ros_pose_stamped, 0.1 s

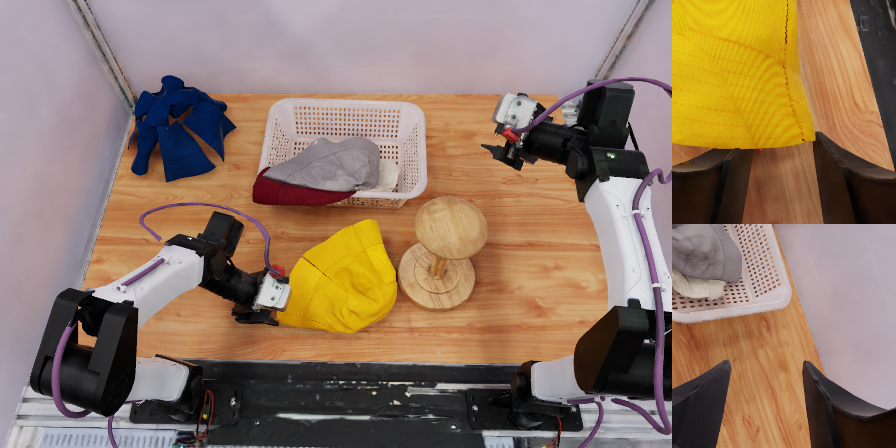R 404 -234 297, 60 73 -33, 73 -33 60, 54. L 166 146 47, -15 -75 -64, -96 26 -8, 43. Camera -170 13 951, 51 3 -86, 2 -100 -2
right_pose: {position: {x: 0.4040, y: -0.2337, z: 0.2974}, orientation: {x: -0.577, y: -0.578, z: -0.575, w: 0.053}}
right_gripper: {position: 0.0539}
left_pose: {position: {x: 0.1661, y: 0.1461, z: 0.0474}, orientation: {x: 0.536, y: -0.730, z: 0.285, w: 0.314}}
left_gripper: {position: 0.0432}

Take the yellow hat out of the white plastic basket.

right_pose: {position: {x: 0.4040, y: -0.2339, z: 0.2971}, orientation: {x: -0.577, y: -0.578, z: -0.575, w: 0.053}}
right_gripper: {position: 0.0541}
left_pose: {position: {x: 0.1573, y: 0.1485, z: 0.0438}, orientation: {x: 0.543, y: -0.726, z: 0.272, w: 0.323}}
left_gripper: {position: 0.0000}
